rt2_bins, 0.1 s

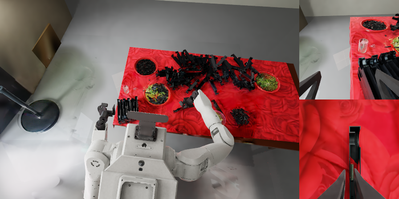R 565 -290 61, -19 36 -91, 88 48 0, 14. L 440 346 207, 94 1 -34, 0 -100 -1, 89. Camera -115 -24 1482, 45 3 -89, 11 -99 2

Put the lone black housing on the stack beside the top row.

0 129 129 125 128 128 130 210 128 128 128 128 128 128 3
